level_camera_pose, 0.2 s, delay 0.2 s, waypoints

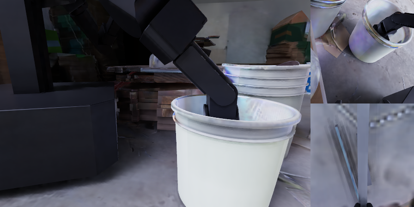R 174 281 362, 9 99 -12, 98 -11 -16, 4. L -61 -221 892, 57 52 -64, -46 -45 -77, 28. Camera 352, 0 24 97, 100 0 0
R544570341509599488598489484004 L485445473557552436454455423028

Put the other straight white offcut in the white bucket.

R541573340507599487598491484035 L485445473557552436454456423030
